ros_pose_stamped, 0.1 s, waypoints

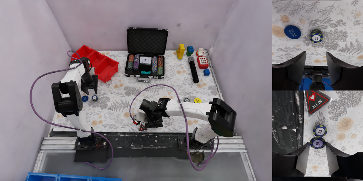R 111 -74 52, -3 20 -98, 99 16 0, 38. L 314 331 86, 6 0 -100, 8 -100 0, 50. Camera -184 24 935, 51 2 -86, 0 -100 -2
right_pose: {position: {x: 0.1105, y: -0.0737, z: 0.0524}, orientation: {x: -0.646, y: -0.757, z: -0.066, w: 0.078}}
right_gripper: {position: 0.0380}
left_pose: {position: {x: 0.3141, y: 0.3314, z: 0.0864}, orientation: {x: 0.999, y: 0.042, z: 0.031, w: 0.001}}
left_gripper: {position: 0.0497}

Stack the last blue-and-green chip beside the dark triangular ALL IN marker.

right_pose: {position: {x: 0.1127, y: -0.0679, z: 0.0400}, orientation: {x: -0.647, y: -0.756, z: -0.063, w: 0.077}}
right_gripper: {position: 0.0272}
left_pose: {position: {x: 0.3139, y: 0.3316, z: 0.0863}, orientation: {x: 0.999, y: 0.044, z: 0.032, w: -0.001}}
left_gripper: {position: 0.0499}
